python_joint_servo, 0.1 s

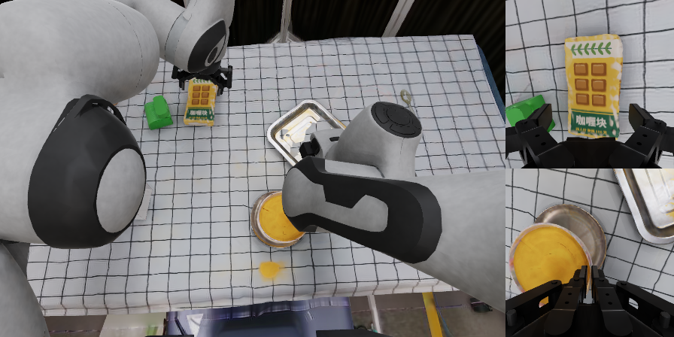R joints 23 -5 -7 -160 24 151 -63, 341 -125 95, -9 19 -98, 22 -95 -21, 5. L joints -8 41 -6 -92 21 129 -67, 673 125 74, 2 21 -98, -8 -97 -21, 85. Camera 158 4 779, 38 -1 -93, -3 -100 0
right.servo_j([0.410, -0.091, -0.116, -2.799, 0.419, 2.633, -1.099])
right.gripper.move(0.005)
left.servo_j([-0.146, 0.716, -0.112, -1.604, 0.365, 2.248, -1.176])
left.gripper.move(0.085)

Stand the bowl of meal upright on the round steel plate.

right.servo_j([0.432, -0.036, -0.111, -2.782, 0.506, 2.708, -1.182])
right.gripper.move(0.000)
